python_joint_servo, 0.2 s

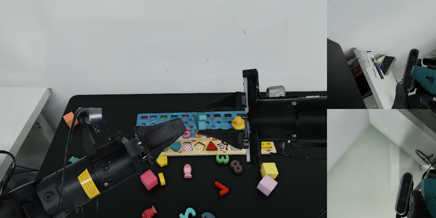R joints 25 74 -51 81 43 39, 263 -20 353, 31 89 -34, -76 2 -65, 28. L joints -25 74 -26 43 -57 -93, 252 35 346, 48 -87 7, -43 -16 89, 51. Camera 26 40 642, 68 2 -73, -3 -100 -5
right.servo_j([0.442, 1.293, -0.889, 1.406, 0.746, 0.678])
right.gripper.move(0.028)
left.servo_j([-0.428, 1.294, -0.448, 0.747, -0.994, -1.631])
left.gripper.move(0.051)

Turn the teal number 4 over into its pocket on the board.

right.servo_j([0.435, 1.285, -0.886, 1.412, 0.759, 0.676])
right.gripper.move(0.000)
left.servo_j([-0.463, 1.320, -0.479, 0.727, -1.006, -1.635])
left.gripper.move(0.050)
